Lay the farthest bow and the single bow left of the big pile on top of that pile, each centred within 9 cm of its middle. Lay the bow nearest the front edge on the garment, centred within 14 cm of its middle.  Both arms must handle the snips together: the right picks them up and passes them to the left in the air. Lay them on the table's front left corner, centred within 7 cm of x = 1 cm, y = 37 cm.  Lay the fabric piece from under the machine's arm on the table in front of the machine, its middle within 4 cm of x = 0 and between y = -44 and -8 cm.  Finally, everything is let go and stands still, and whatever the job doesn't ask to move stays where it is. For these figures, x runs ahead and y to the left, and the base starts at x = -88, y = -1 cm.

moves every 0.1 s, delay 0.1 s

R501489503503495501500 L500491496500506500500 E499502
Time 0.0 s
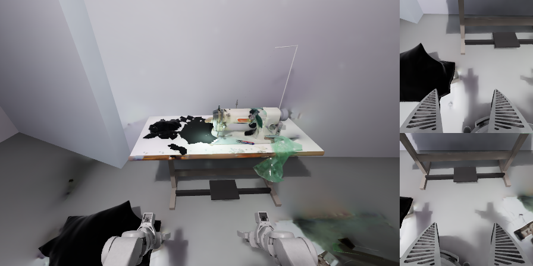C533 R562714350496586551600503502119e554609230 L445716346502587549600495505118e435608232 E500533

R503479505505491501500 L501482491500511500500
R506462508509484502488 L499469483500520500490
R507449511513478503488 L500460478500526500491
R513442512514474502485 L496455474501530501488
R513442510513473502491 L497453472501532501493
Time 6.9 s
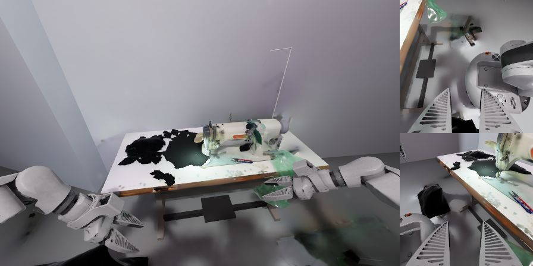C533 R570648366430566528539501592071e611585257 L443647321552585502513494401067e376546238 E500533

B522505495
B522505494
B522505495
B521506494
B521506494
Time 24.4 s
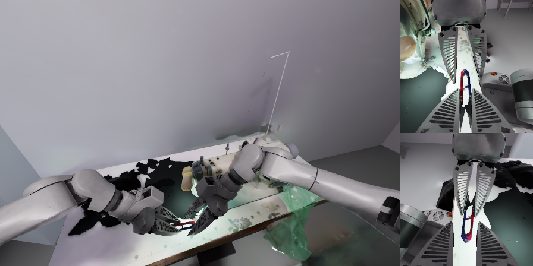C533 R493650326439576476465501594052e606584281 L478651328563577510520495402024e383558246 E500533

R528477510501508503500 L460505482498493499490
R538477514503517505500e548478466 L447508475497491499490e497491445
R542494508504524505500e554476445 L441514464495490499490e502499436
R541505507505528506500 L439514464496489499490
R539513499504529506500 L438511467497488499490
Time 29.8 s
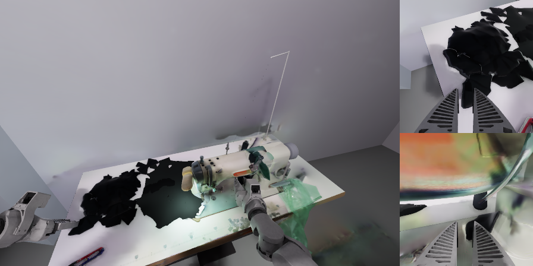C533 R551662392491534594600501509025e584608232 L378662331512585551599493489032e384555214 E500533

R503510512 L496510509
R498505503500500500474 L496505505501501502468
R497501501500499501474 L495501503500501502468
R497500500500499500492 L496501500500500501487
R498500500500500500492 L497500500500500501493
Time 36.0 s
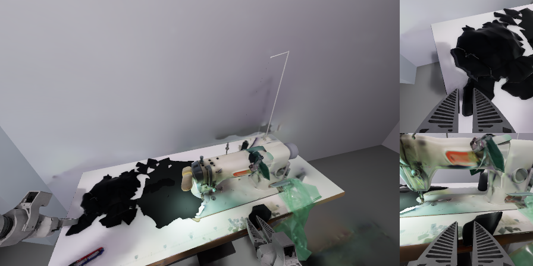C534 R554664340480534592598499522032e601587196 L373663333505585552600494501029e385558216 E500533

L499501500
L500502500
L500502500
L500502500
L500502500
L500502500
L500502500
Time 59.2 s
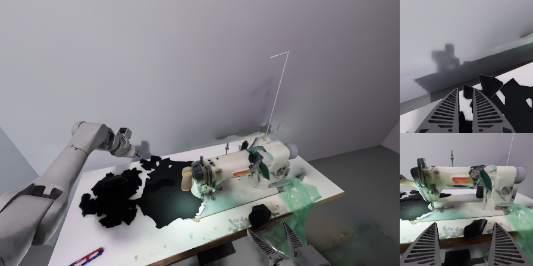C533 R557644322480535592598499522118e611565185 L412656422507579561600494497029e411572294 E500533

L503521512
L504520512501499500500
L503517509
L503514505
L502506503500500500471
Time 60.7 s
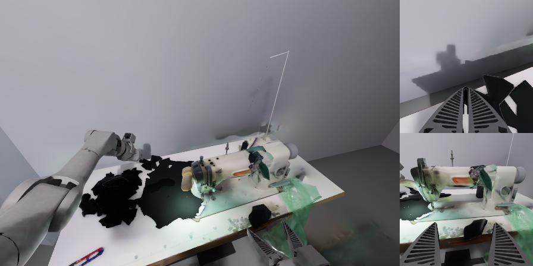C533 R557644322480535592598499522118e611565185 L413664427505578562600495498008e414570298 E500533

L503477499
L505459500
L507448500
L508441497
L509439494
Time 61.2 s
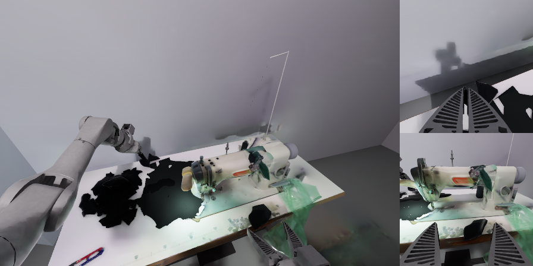C533 R557644322480535592598499522118e611565185 L415645426505579561600495498008e411570296 E500533

L511450474500499499493
L512460456500497499493
L505475436500496501493e463508454
L505480421500495502493e465516443
L504486408500495502493e470524434
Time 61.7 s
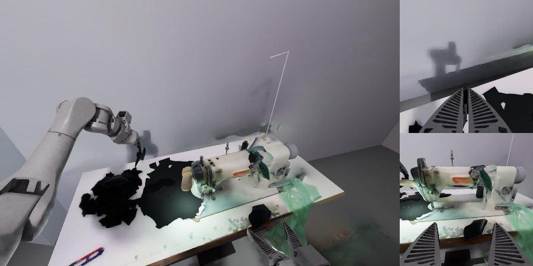C533 R557644322480535592598499522118e611565185 L421627410504577564600492503008e400568282 E500533

L502490400499495502493e449490421
L483504413498496502493e450477422
L463518428497497503493e457470429
L452531459497499504493
L455530482
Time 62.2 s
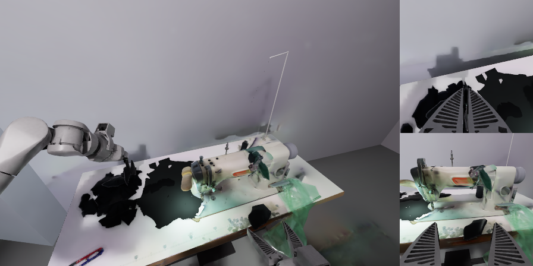C533 R557644323480534592598499522118e611565185 L410629385500577564600493507008e387565260 E500533

L461530487e490482479
L463529489e491481483
L465528491
L470529492
L476529493
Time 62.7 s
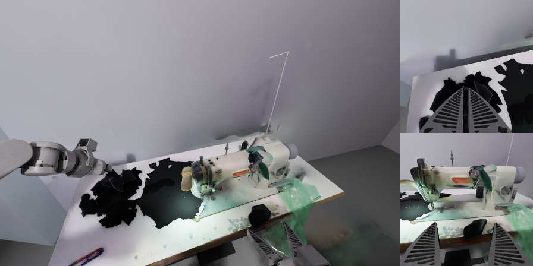C533 R557644322480534592598499522118e611565185 L392644380500577563600494507008e383559251 E500533

L478528494
L482526495
L485522496
L491512498500500500529
L497504498500500500529
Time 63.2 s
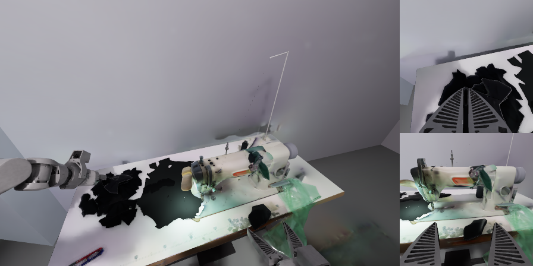C533 R557644322480534592598499522118e611565185 L385653379500578563600494508013e383559250 E500533

L500501499500500500523
hold
hold
hold
hold
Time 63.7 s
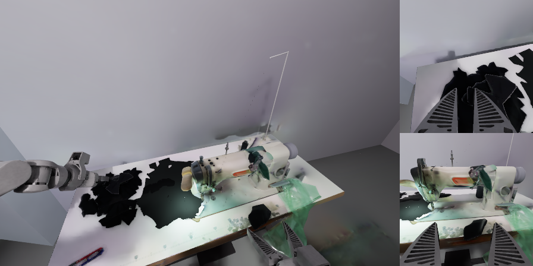C533 R557644322480534592598499522118e611565185 L385654378500578563600494508035e383559249 E500533

hold
hold
hold
hold
hold
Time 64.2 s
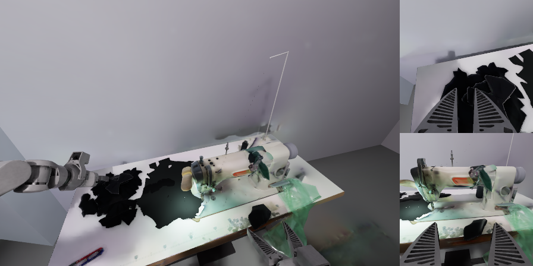C533 R557644322480534592598499522118e611565185 L385654378500578563600494508035e383559249 E500533

hold
L500490498
L500479495
L502469480499500500528
L504463467498500500528
L506470455497501500540
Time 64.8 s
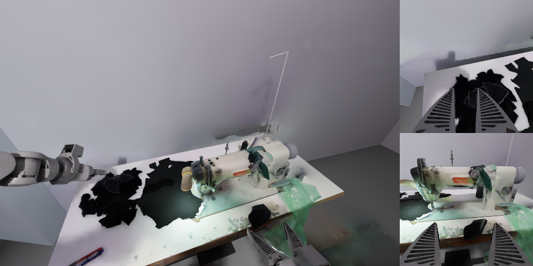C533 R557644322480534592598499522118e611565185 L384637375499576565599494509060e382556242 E500533

L507477450497501500540
L508490458496501499540
L508497469497501499530
L504499485498501500517e499492489
L504503493498500499507e498491496
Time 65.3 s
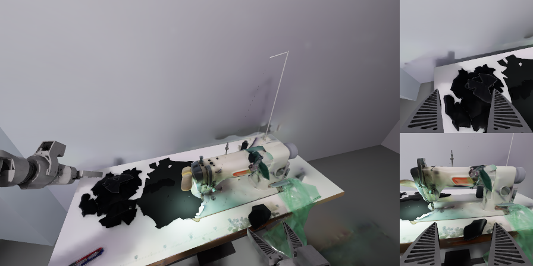C533 R557644322480535592598499522118e611565185 L386628359500577563600494508118e381555230 E500533

L502503497
L500502499
hold
hold
hold
hold
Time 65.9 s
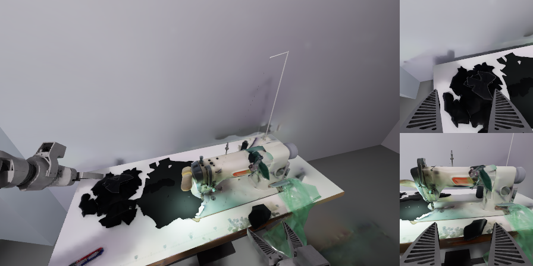C533 R557644322480535592598499522118e611565185 L386628359500578563599494508118e381553229 E500533

hold
hold
hold
hold
hold
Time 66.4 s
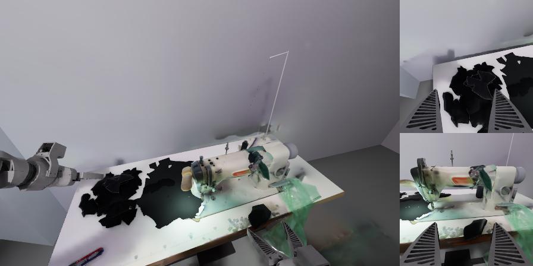C533 R557644322480535592598499522118e611565185 L386628359500578563599494508118e381553229 E500533

hold
hold
hold
hold
hold
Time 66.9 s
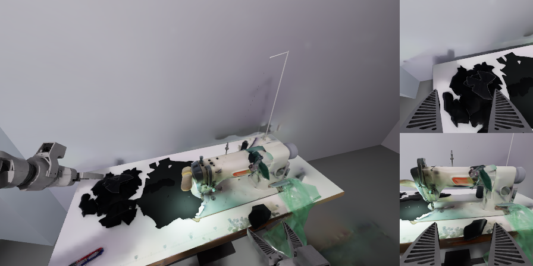C533 R557644322480535592598499522118e611565185 L386628359500578563599494508118e381553229 E500533

hold
hold
hold
hold
hold
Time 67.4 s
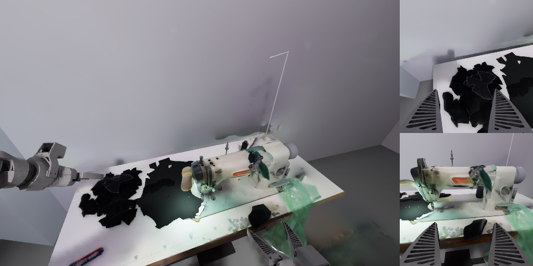C533 R557644322480535592598499522118e611565185 L386628359500578563599494508118e381553229 E500533

done
